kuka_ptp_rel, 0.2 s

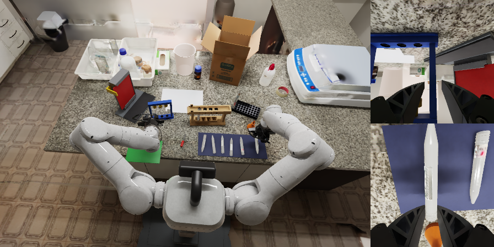R joints 55 -54 -90 -94 -32 -46 4, 438 -363 55, 10 1 -99, 2 100 2, 16. L joints -45 -45 73 -129 56 37 -55, 502 279 103, 88 22 -42, -24 97 0, 37. Camera -166 30 1079, 54 3 -84, 8 -100 1

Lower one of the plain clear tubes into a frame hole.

R: PTP_REL {A1 6.64, A2 0.31, A3 -2.21, A4 -4.53, A5 -2.30, A6 3.33, A7 -4.13}
R: GRIP(0.0)
L: GRIP(35.6)
